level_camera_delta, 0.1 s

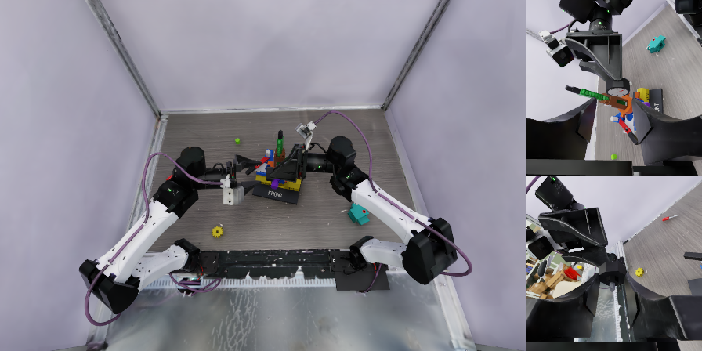R 14 645 370, -100 -1 9, 6 69 72, 39. L -37 631 358, 98 16 11, -5 73 -68, 57. Camera 956, -3 87 49, 100 3 0

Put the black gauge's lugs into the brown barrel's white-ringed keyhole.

R500500500500500500461 L513508505499498501501
